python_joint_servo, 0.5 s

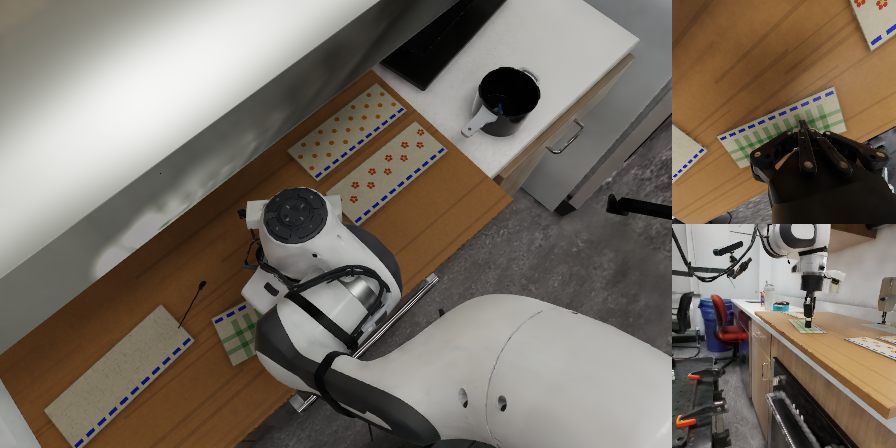R joints -5 5 7 -133 -1 138 -138, 519 23 61, 2 -1 -100, -61 -79 0, 0. Camera 325 141 907, 28 -26 -93, -68 -73 0
arm.servo_j([-0.081, 0.079, 0.128, -2.322, -0.021, 2.417, -2.415])
arm.gripper.move(0.000)

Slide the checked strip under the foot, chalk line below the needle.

arm.servo_j([-0.079, 0.170, 0.086, -2.245, -0.014, 2.408, -1.976])
